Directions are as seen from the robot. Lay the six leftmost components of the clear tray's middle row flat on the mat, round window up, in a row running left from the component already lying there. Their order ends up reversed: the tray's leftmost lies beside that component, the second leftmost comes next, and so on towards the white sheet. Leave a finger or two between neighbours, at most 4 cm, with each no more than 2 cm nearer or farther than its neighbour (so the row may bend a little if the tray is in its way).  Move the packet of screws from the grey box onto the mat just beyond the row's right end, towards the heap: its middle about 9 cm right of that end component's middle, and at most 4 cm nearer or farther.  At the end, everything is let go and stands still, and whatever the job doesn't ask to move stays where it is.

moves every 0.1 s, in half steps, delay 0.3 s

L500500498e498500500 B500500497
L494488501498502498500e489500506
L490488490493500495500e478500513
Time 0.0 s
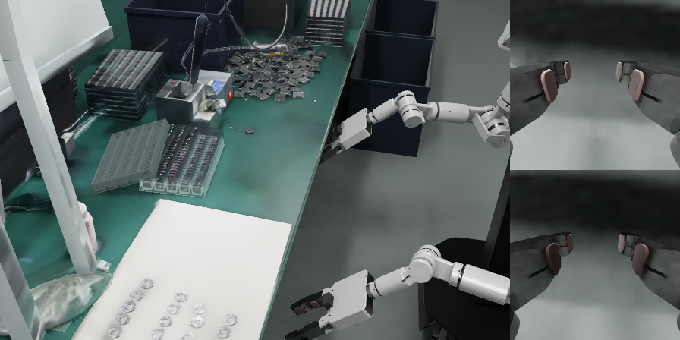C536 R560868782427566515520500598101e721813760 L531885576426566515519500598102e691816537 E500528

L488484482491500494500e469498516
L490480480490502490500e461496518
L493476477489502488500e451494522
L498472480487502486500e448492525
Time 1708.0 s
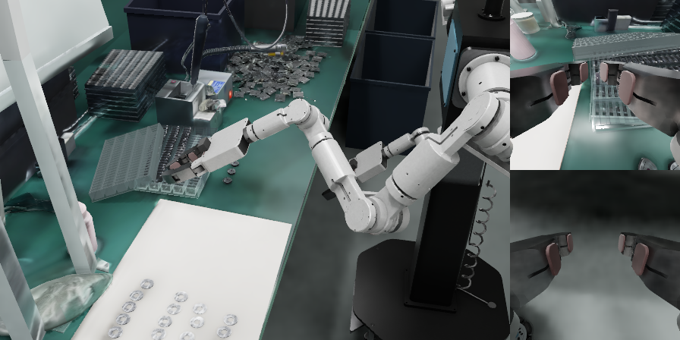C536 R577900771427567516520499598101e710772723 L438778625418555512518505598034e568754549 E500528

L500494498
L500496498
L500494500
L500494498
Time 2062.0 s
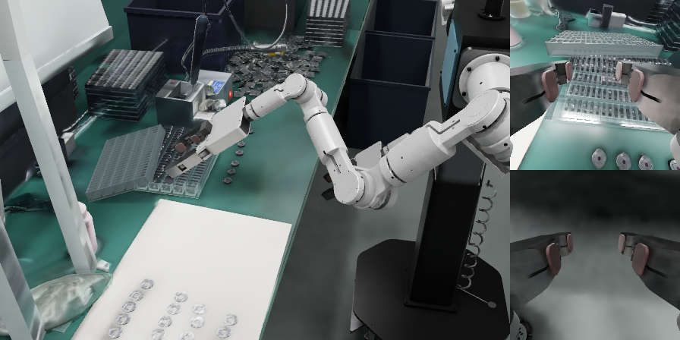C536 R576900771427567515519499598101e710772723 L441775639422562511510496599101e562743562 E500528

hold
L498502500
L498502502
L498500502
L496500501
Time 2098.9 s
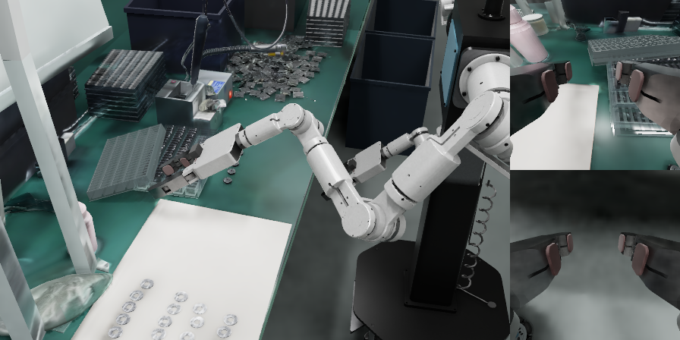C536 R576900770427567515519499598101e710772724 L433776614418556512518505598101e565749538 E500528

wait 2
L502500500
L504500499
hold
L504500499
L504498499
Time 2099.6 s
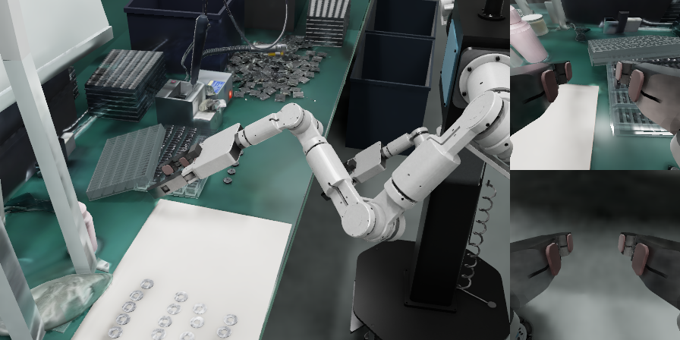C536 R576900770427567515519499598101e710772724 L433776614418556512518505598101e565749538 E500528

hold
hold
hold
hold
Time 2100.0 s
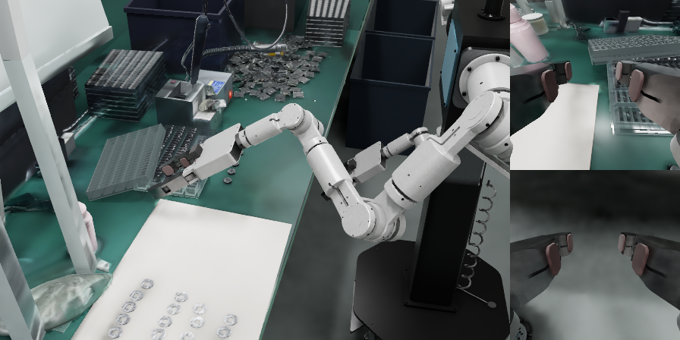C536 R576900771427567515519499598101e710772724 L434776614418556512517505598101e565749538 E500528

L500502498
hold
L498502498
L496502499
hold
hold
hold
hold
L498498502
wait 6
L502500500
L504500499
L504498499
hold
hold
hold
hold
hold
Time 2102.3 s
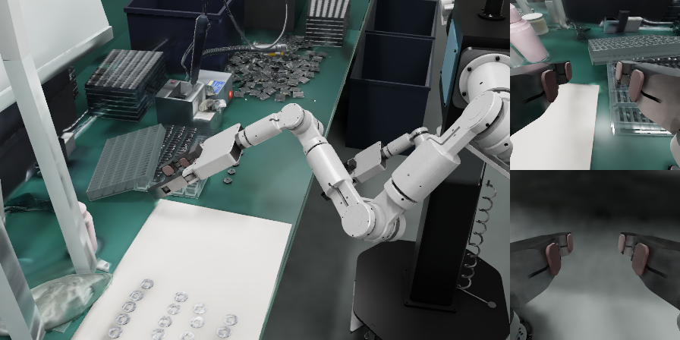C536 R576900771427567515519499598101e710772724 L434776614418556512517505598101e565749538 E500528

L500502500
hold
L498500500
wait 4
L496500501500500498500
L494500501499500494500
L496498501
L496498501499500494500
L496500501498500490500
L494496501498500492500
L494498501498500492500
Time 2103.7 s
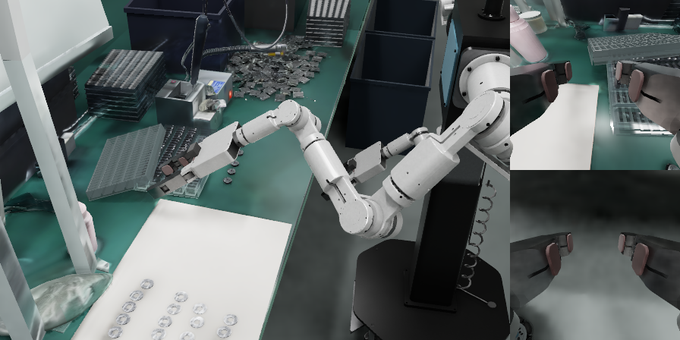C536 R576900770427567515519499598101e710772724 L433776614420559512518505598101e563746540 E500528

hold
hold
hold
hold
